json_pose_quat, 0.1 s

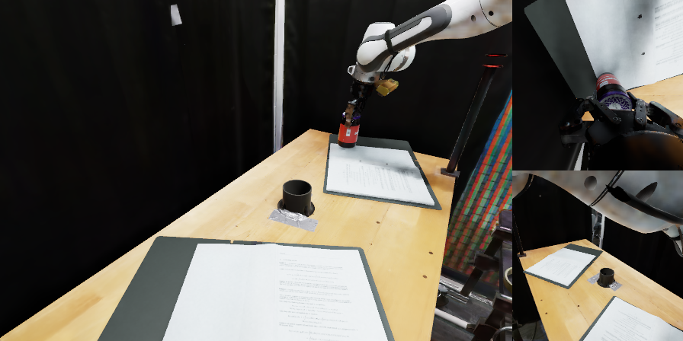R 712 -348 108, 13 1 -99, -2 100 1, 71. Camera 358 661 474, 55 -67 -50, -77 -63 -1
{"arm": {"position": [0.712, -0.348, 0.108], "rotation": [0.064, -0.010, 0.998, 0.004], "gripper": 0.071}}

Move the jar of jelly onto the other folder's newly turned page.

{"arm": {"position": [0.711, -0.309, 0.152], "rotation": [0.062, -0.009, 0.998, 0.003], "gripper": 0.031}}
